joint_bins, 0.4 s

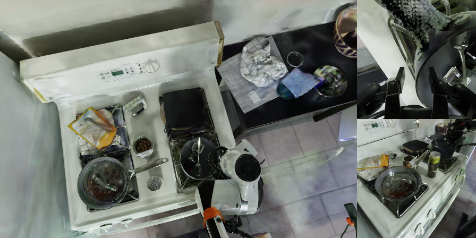R joints -4 -7 -11 -137 0 141 5, 506 -132 101, 18 -2 -98, 35 94 5, 42. Camera 458 55 1062, 26 -7 -96, -28 -96 0

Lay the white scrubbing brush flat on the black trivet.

127 127 129 129 128 127 128 120
